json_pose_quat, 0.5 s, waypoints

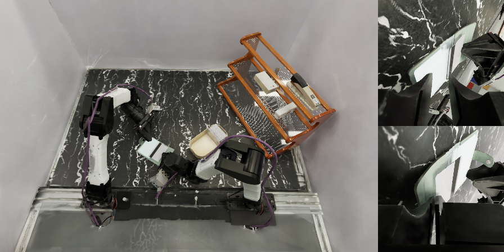R 197 77 17, 41 70 -59, 30 51 81, 2. L 284 149 31, -41 -67 -62, -30 -54 79, 22. Camera -179 -40 931, 51 0 -86, 1 -100 1
{"right": {"position": [0.197, 0.077, 0.017], "rotation": [0.119, 0.232, 0.860, 0.439], "gripper": 0.002}, "left": {"position": [0.284, 0.149, 0.031], "rotation": [0.419, 0.869, -0.233, -0.124], "gripper": 0.022}}

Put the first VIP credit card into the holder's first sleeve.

{"right": {"position": [0.199, 0.081, 0.025], "rotation": [0.126, 0.233, 0.853, 0.449], "gripper": 0.000}, "left": {"position": [0.284, 0.150, 0.029], "rotation": [0.409, 0.873, -0.239, -0.119]}}
